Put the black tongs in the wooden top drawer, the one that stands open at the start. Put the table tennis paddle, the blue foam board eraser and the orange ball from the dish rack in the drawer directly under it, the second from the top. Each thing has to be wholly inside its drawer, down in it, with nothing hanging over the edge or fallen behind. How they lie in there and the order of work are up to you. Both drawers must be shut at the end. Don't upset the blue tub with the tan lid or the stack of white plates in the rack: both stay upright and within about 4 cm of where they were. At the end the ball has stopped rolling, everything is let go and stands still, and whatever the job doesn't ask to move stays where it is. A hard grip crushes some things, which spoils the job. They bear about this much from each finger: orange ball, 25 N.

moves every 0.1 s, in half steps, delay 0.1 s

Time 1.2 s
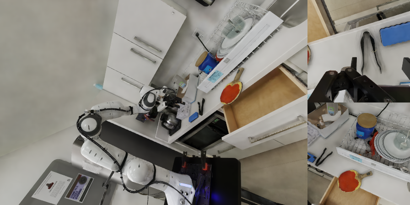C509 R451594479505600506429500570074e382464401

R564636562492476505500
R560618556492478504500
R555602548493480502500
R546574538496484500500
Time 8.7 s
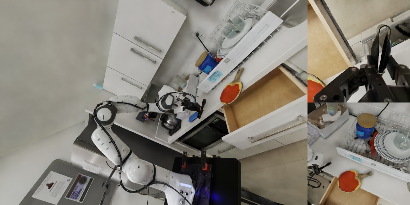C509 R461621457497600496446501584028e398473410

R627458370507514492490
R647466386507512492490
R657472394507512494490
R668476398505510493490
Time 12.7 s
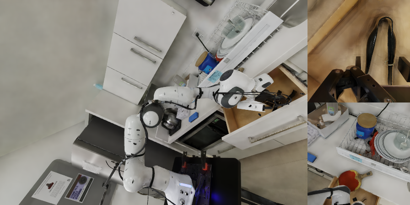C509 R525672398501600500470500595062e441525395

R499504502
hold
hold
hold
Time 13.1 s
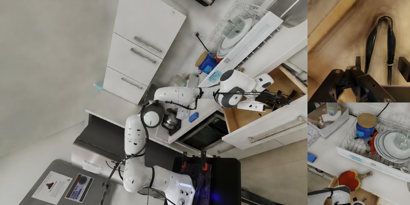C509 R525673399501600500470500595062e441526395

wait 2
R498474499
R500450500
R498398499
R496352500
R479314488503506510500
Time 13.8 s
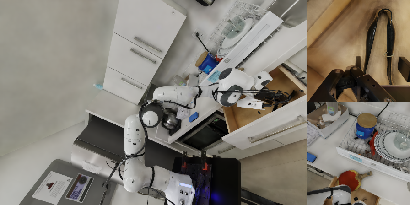C509 R528668399503600501469500595062e440523394

R463294473506512517500
R446304446518524526500
R434322424527536531500
R409370411535544537500
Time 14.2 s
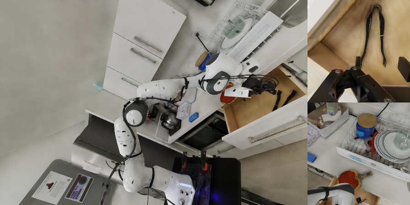C509 R530642396498600505475495597062e435507391

R390410412540546536500
R360458418544546538500
R338488425546546538500
R324506428548548537500
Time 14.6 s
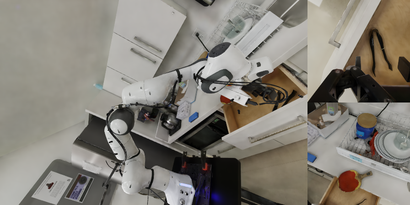C509 R518630379485596524501476597062e431497378

R319510431548550537500
R341520441550546525500
R364526452552542515500
R410544473553534496500
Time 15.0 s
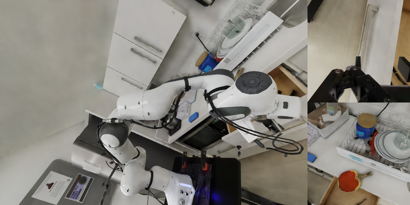C509 R495636365479584549529457585062e428497364

R448562489551528483500
R480580503547522471500
R498590510546518464500
R511590510542516462500
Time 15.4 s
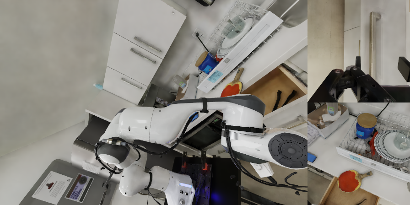C509 R485646360494571570536436568062e426503350

R523588506539516463500
R530576522531514469500
R534562540526512476500
R535540562519508484500
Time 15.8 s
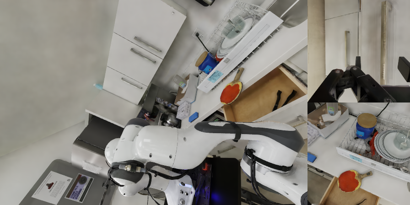C509 R486660362511558581528420553062e427517338

R534524575512504490500
R530512569507502494500
R526508557
R519506546
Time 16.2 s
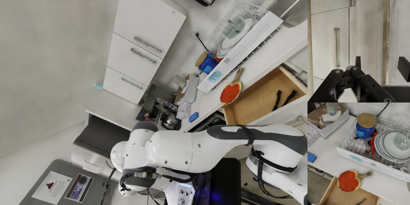C509 R489665372515551585525415547062e428524337

R515508540
R514506537
R514504537
R516500538
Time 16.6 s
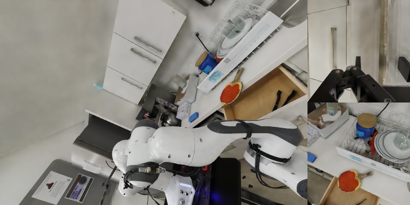C509 R491666377515551585524415547062e429525339

R518496539
R525494554503504497500
R531492567508504496500
R544492589514506492500
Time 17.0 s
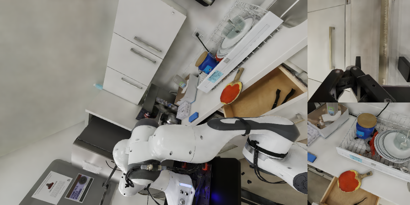C509 R493666381515551585524415547062e430526340

R552492607519506490500
R566496631526506486500
R577498650530508483500
R582500663530510481500
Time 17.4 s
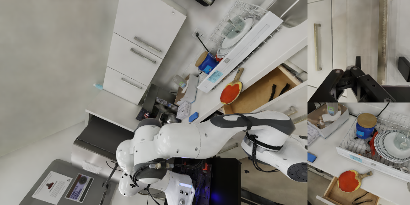C509 R500666394520543588520410539062e432531342

R585502668528512481500
R582502658521514484500
R575502647513516488500
R564502622505516491500
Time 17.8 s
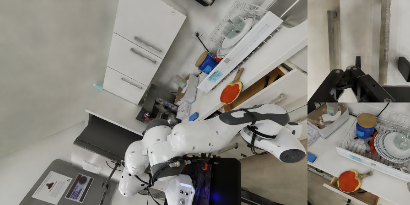C509 R511666416529530591514405527062e435541346

R552502600502514494500
R541502579501508498500
R534500564
R528500555
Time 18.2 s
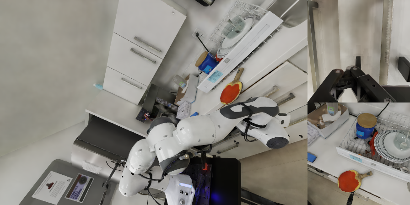C509 R518666430535527590513404524062e437546351

R527500553
R525500548
R522500544
R521500542
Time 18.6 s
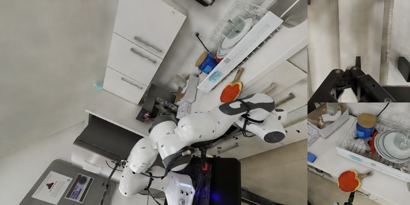C509 R521666435535527590512404525062e438548355

R518500539
R516500536e510500536
R515500533e510498536
R512500526
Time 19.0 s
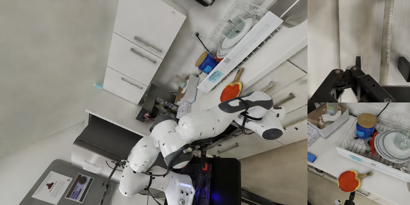C509 R523666439536527589511404524062e439549357

R508500520
R505500515
R502500511
R502500511
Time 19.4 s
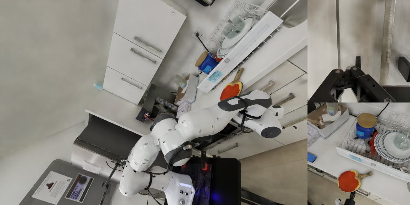C509 R524666440536527589511404525062e440549359

R502498511
R502496511
R501494513
R500494513
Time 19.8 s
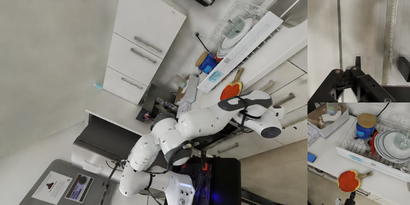C509 R524667440536528589513404525063e440549360

R500492513
R500492513
R500492513
R500492513
R489490490
R476486468
R456480428
R436474391
R423480380498502499500
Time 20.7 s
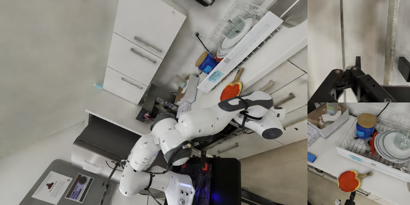C509 R523667437536528589514404525063e439549358

R417488386496502500500
R411526429487504501500
R409564468480506503500
R417598505475506505486
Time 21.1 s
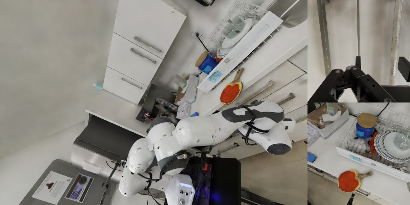C509 R516671422539532586516405527063e437546351

R424620525472506507486
R439632537476502506489
R451638539479500505500
R476624540482500504500e507582569
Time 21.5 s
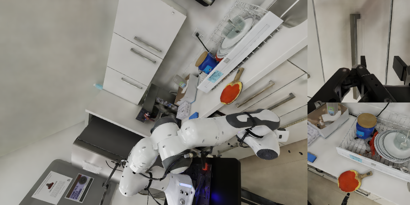C509 R506687426540543581522410537048e438551355

R494610540484502503500e506578577
R513578545487502500500
R526552550490500498500
R531534543493500497500
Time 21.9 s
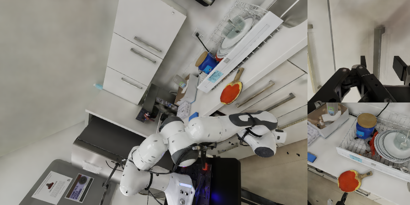C509 R504700435539548579524412542048e439561365

R530526535
R526524527e497526548
R522524521e496524545
R514526514
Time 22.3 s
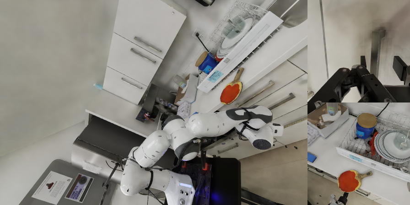C509 R509703442539549578522413544048e439565373

R510524512
R504520501
R503514499
R500508500
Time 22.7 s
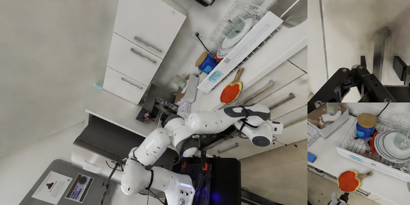C509 R510705444539551577523414546048e439567378

R498506499
R497504501502502501460
R497504501502502501460
R497504501502502501460
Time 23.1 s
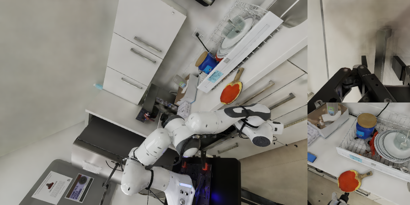C509 R511705445539551577523414545041e439567379

R496504499502502501464
R496504494502502501474
R498500495502502501483
R498500495502500501483
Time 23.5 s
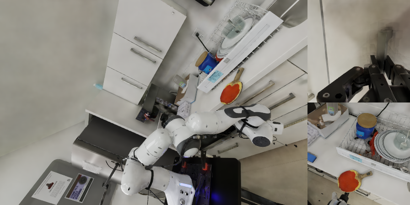C509 R511706445539551577523414545018e438568379

R498500495502500501483
R498500495
R498500495
R497500497
R497500497
R497500497
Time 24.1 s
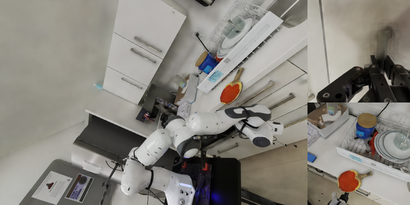C509 R511706445540550577523413544018e438568379

R497500497
R497500497
hold
hold
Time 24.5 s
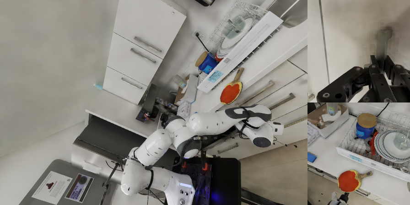C509 R511706445540550577523413544018e438568378

hold
R489500479
R480500463499496502490
R464500436500492504490
R452500412502488507490
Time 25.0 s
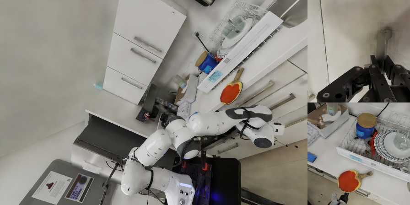C509 R510706444539549578523413543018e438568377

R438500381500482511490
R424500359500478513490e509456454
R417500343498474516490e507456453
R415500338497472518490
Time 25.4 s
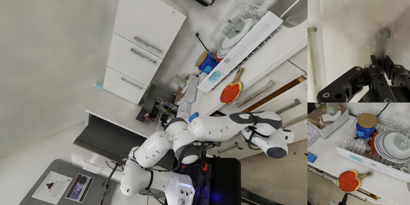C509 R503706431531545584522411540017e438567370

R417500339494476515490
R421500345493480512490
R426502349493486508490
R429502352493490506490
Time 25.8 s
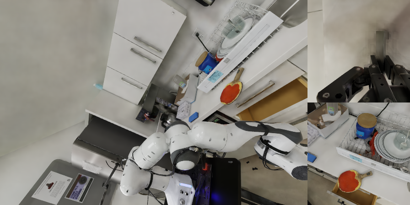C509 R490706409517545588523411540017e437565361

R430502355492494504490
R430502355490496503490
R432502355489498500490
R434502356490498498490
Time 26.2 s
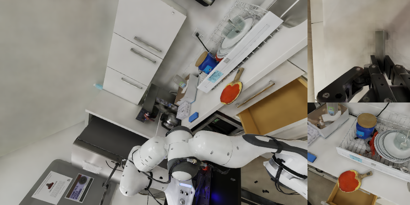C509 R480706389514544589524412540017e434564352

R441502371490498498490
R451502386490498498490
R466502415491498497490
R479502441491496497490e488492474
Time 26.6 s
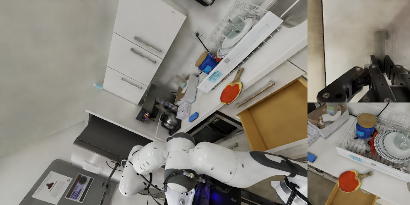C509 R470706370514545588525412541018e430564344

R494502470493496497490
R504502489493496495490
R509502499493496495527
R511502504493494495527
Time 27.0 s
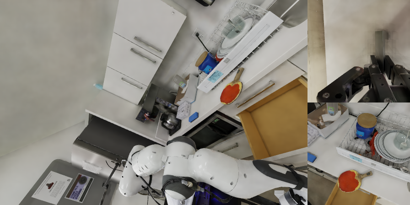C509 R467706364515546588526413541018e428564341

R511502504493496495527
R518502504493498495518
R518500504493498495509
R517496506497498497500
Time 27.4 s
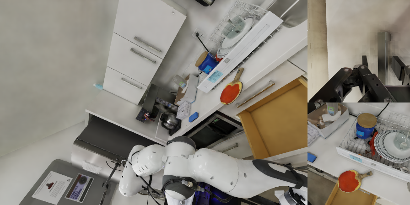C509 R466706364513547587525413543044e428564341

R514494507
R512494507
R511494506
R507496505
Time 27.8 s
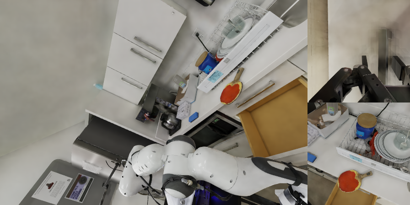C509 R468706364513548587524414545045e429563341

R504496501
hold
hold
hold
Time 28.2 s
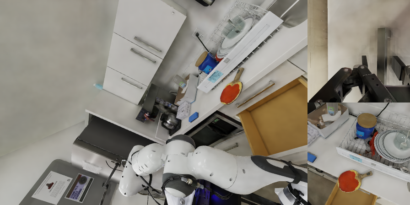C509 R468706365513548587523414545045e429563341

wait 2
R488490476
R477480457
R464462431
R452448412500500500500
R463420427495496496500
R475400452489490494500
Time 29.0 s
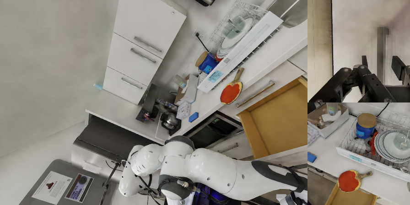C509 R466703357515549586525414545045e429558339

R500366494481484493500
R519342522472480494500e534296547
R533332549464478493536e531276578
R541326567460476494536
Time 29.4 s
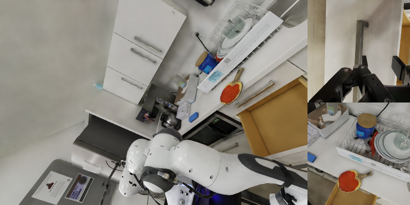C509 R470686353515554582519416551046e431540340

R548336584458476493533
R553348592458480493524
R563362596460484492515
R569374596460486492506
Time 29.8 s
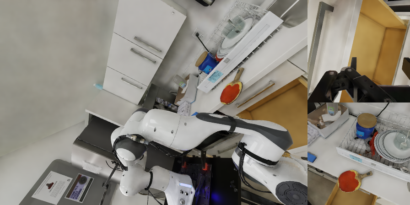C509 R481663367509568572508427568078e433512356

R577380592460488492500
R584382591460488492500
R589382588461488490500
R591382587461488490500
